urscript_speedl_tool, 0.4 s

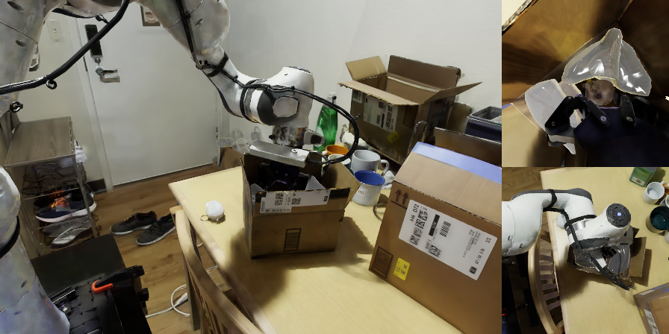R 91 484 687, -7 99 -15, -88 1 47, 58. Camera 594, 1 48 88, 100 -3 0

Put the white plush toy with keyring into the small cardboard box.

speedl(in_tool([-0.008, -0.001, 0.052, 0.01, -0.01, 0.00]), a=5)
rq_move(200)
